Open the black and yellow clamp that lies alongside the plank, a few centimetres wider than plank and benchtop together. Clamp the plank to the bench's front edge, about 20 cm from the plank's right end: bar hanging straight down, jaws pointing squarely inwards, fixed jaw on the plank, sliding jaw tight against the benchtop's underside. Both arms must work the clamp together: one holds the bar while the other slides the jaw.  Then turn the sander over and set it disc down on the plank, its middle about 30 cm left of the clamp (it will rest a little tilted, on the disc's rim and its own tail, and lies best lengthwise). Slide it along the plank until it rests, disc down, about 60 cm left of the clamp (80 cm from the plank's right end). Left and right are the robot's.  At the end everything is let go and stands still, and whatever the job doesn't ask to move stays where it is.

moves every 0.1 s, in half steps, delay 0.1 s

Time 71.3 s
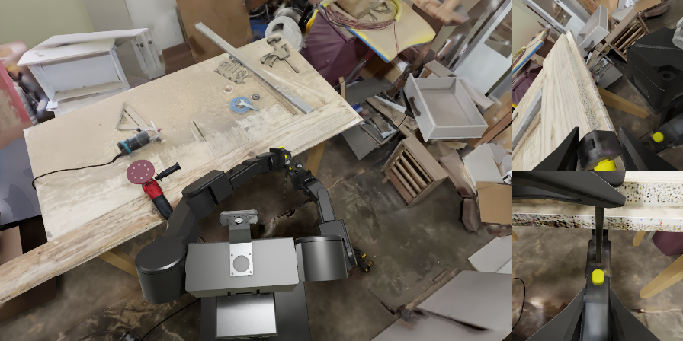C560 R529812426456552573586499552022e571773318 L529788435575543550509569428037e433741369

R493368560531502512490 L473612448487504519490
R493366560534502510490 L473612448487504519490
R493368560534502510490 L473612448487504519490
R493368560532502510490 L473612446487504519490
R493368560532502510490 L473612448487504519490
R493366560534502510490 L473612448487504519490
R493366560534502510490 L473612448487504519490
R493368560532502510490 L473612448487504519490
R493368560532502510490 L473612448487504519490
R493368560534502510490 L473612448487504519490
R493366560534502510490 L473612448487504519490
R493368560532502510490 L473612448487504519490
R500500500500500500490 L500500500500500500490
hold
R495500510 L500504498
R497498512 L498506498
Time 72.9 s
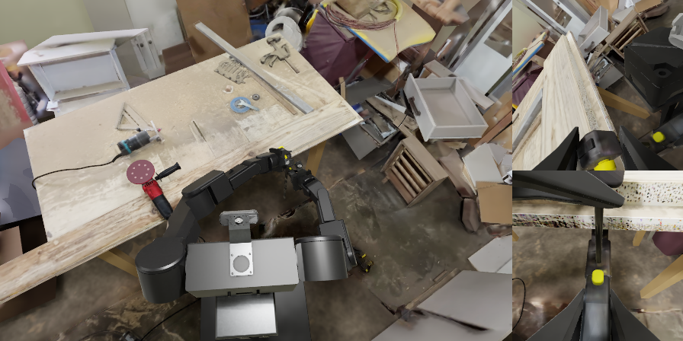C560 R529812427456552573586499552022e571773318 L529788435576542550509569428037e433742369

R497498512 L498506498
R497498512 L498506498
R499498510 L500506496
R499498510 L500506498
R499504510 L500504496
R499510510 L500504496
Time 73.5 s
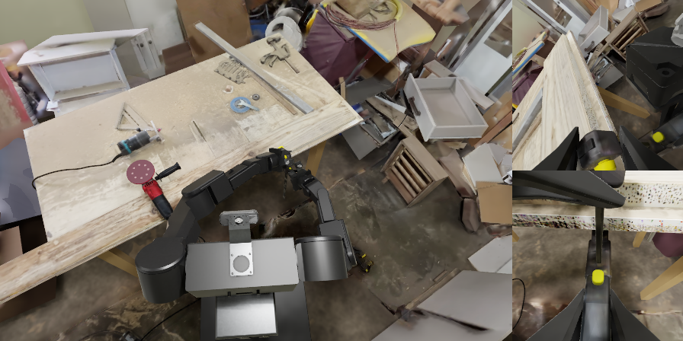C560 R529812427456551574585499552022e571773318 L528788436575542550509569428037e433742369

R502510506 L502504494
R506510504 L504504492
R506508502 L506504492
R506508504 L506504492
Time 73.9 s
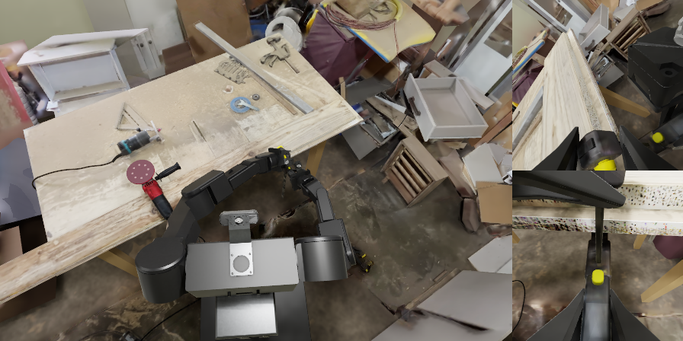C560 R528812428455550574585500552021e570773319 L528788436575543551509569429037e433742369

R506508502 L502504494
R506508502 L500504496
R506508502 L502504494
R506508502 L502504494
R506508502 L502504494
R508508502 L502504494
R508506502 L502504494
R508508502 L504502494
R508508502 L504504494
R508506502 L502504494
R508506502 L500504496
R508506502 L502504496
R508506502 L502504494
R508506502 L502504496
R504502506 L500504496500500502518
R499498512500502502490 L498506498500500502518
R497498510502502502519 L500504498500500500537
R500498506502500502520 L502496502502498498524
R502500502500502500517 L502490506502498498512
